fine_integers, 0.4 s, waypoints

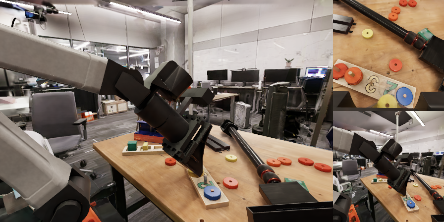R 256 -84 62, 68 -21 -70, -21 -97 8, 32. Camera -11 -314 276, 63 75 -21, 76 -64 -3
25584,-8359,6249,27523,-2484,11264,3238

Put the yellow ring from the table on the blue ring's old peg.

27280,-9427,6350,27197,-2713,11578,0
